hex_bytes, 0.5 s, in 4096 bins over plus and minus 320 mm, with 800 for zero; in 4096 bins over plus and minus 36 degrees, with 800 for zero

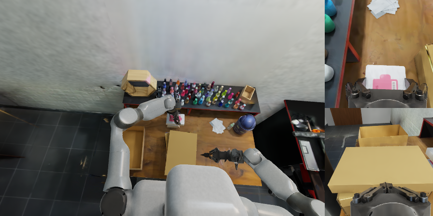R 280 1113 195, -81 57 12, 14 0 99, 0. L 164 1192 482, 42 91 -3, -6 0 -100, 84. Camera 1296, 2 90 44, 100 -2 0

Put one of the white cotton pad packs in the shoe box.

800800800800800800FFF82E8267507FE7FD808399
